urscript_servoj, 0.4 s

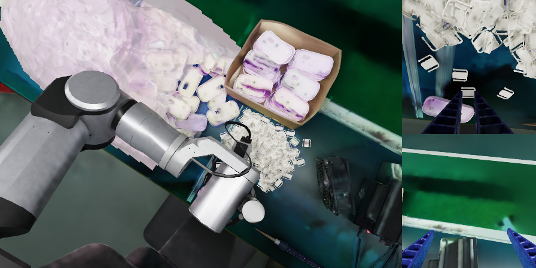R joints 1 -48 -13 -127 -50 60 -85, 442 -322 244, 80 20 -57, 26 -97 2, 103. L joints -53 30 -75 -108 56 84 -15, 174 21 20, -12 -4 -99, 28 -96 0, 19. Camera 318 46 754, -10 17 -98, 57 -80 -19
servoj([0.0139, -0.8434, -0.2292, -2.2244, -0.8703, 1.0536, -1.4797]) # right
rq_move(0) # right
servoj([-0.9199, 0.5169, -1.3154, -1.8852, 0.9736, 1.4673, -0.2680]) # left
rq_move(208) # left

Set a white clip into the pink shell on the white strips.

servoj([-0.9590, 0.4945, -1.3983, -2.0356, 0.9482, 1.5436, -0.2318]) # left
rq_move(226) # left
